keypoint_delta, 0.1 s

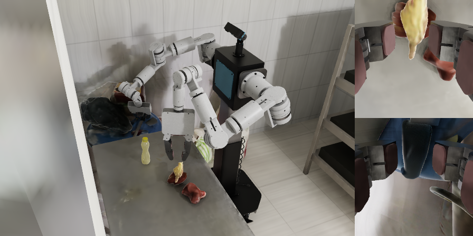R -263 1351 1997, 0 77 63, -99 -8 9, 53. L 2 1072 1209, -2 100 -3, 100 1 -9, 53. Camera 1232, 0 56 83, 100 0 0

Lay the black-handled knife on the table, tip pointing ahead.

R499502500497500499506500499 L500500500495500500504500500
